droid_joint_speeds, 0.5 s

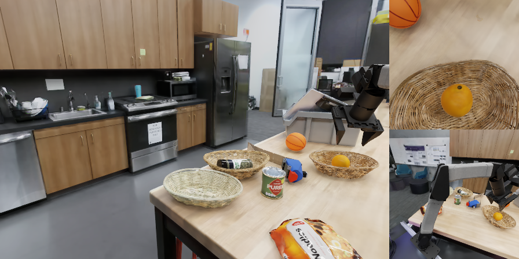R joints -40 110 113 -59 0 0, 348 -291 133, 43 -36 -83, -64 -77 0, 74. Camera -14 501 385, 85 -45 -28, -47 -88 -1

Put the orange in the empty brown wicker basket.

done
